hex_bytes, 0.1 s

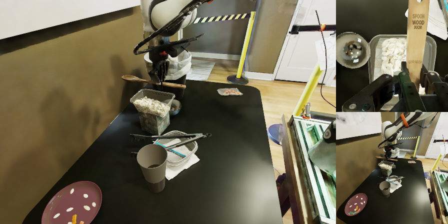R -44 338 653, 1 100 -1, -42 0 -91, 19. Camera 604, -3 59 81, 100 5 0

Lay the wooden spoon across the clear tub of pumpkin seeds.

8007F78A2800800800FFF
